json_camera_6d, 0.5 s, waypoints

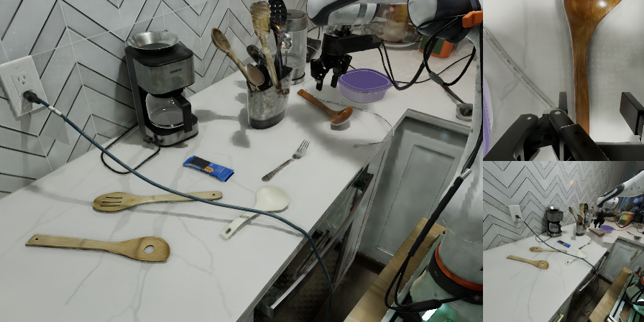R 271 -240 1172, -4 79 61, -90 24 -37, 53. Camera 614, 1 -79 -61
{"arm": {"position": [0.271, -0.240, 1.172], "rotation": [0.440, 0.565, -0.698, -0.897, 0.240, -0.371], "gripper": 0.053}}

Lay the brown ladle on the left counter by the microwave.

{"arm": {"position": [0.271, -0.232, 1.160], "rotation": [0.429, 0.549, -0.717, -0.903, 0.254, -0.346], "gripper": 0.053}}
